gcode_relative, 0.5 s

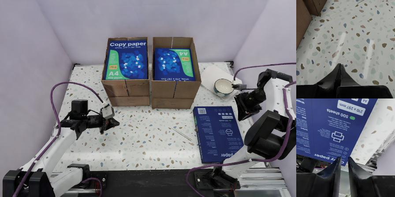R 256 -431 145, 4 17 -99, 26 -95 -15, 15. L 239 161 124, 28 -85 -44, -95 -32 1, 0. Camera -80 -1 851, 54 1 -84, 0 -100 -2

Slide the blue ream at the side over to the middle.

T1 G91 G1 X-7.6 Y-38.3 Z-44.3 A-2.9 B4.2 C-9.3 S10.4
T2 G91 G1 X-0.1 Y-0.1 Z0.9 A0.0 B-0.2 C0.0 S0.0
